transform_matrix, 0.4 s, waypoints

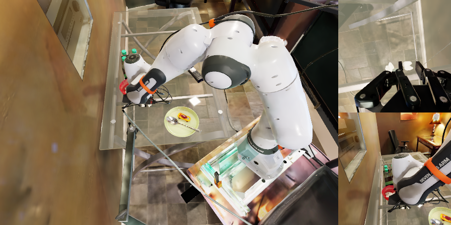R 536 315 12, 0 0 -100, 64 77 0, 32. Camera -49 527 898, 44 -29 -85, -56 -83 0
matrix: -0.768 0.641 0.004 0.536 0.641 0.768 0.000 0.315 -0.004 0.003 -1.000 0.012; gripper: 0.032

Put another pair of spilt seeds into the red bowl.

matrix: -0.773 0.635 -0.003 0.534 0.635 0.773 0.003 0.313 0.004 0.001 -1.000 0.031; gripper: 0.000
